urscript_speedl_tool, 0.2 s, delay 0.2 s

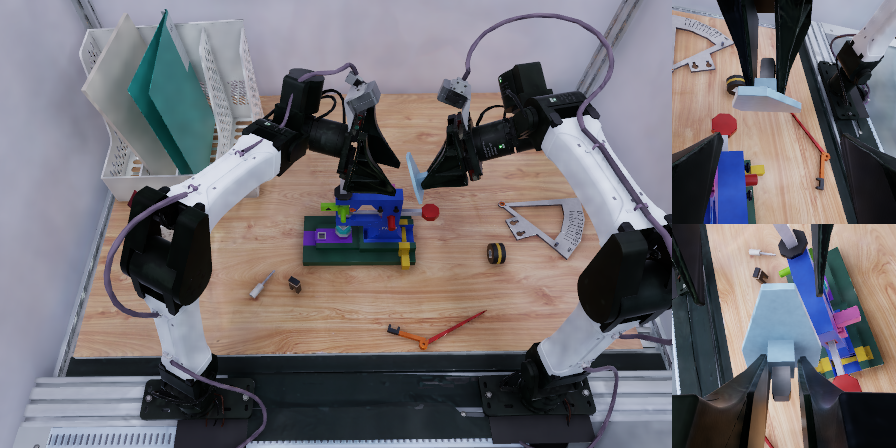R 153 660 508, -90 44 5, 23 37 90, 18. L 89 648 510, 97 12 -22, -17 -34 -93, 82. Camera 920, -1 85 53, 100 1 0

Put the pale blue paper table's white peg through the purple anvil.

speedl(in_tool([-0.007, 0.003, -0.002, 0.00, -0.02, 0.01]), a=5) # right
rq_move(255) # right
speedl(in_tool([0.000, 0.000, 0.000, 0.00, 0.00, 0.00]), a=5) # left
rq_move(8) # left
